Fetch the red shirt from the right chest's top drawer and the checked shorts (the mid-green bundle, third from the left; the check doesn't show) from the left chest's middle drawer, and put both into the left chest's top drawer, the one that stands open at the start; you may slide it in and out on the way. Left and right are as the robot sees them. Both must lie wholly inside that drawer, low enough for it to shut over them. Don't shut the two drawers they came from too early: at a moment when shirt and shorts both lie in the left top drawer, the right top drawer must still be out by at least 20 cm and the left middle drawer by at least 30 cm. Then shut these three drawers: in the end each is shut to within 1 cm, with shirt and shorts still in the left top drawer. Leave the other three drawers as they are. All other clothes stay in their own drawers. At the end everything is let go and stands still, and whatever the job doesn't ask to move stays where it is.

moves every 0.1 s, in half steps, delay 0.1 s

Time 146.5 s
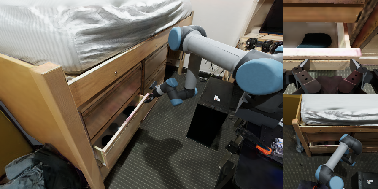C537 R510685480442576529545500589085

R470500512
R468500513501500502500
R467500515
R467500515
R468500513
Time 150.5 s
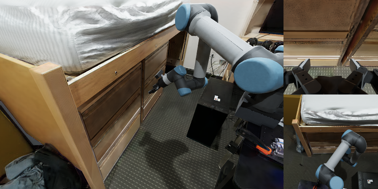C537 R519657475440575530545500589085

hold
hold
hold
hold
hold
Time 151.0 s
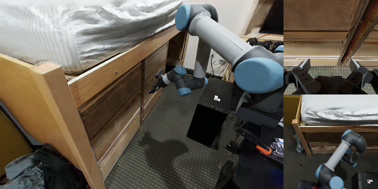C537 R519657475440575530545500589085

done
